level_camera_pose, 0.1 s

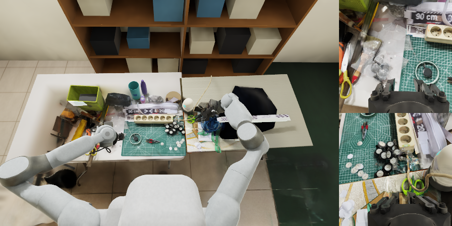R 209 1203 541, -50 86 -1, 7 5 100, 20. L -303 1136 385, -5 95 31, 99 0 14, 43. Camera 1292, 1 90 44, 100 -1 0
R552801385450586499507505600020 L424784346495595531599500514043

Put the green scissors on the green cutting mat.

R549807385450587499507505600020 L424784346495595531599500514044
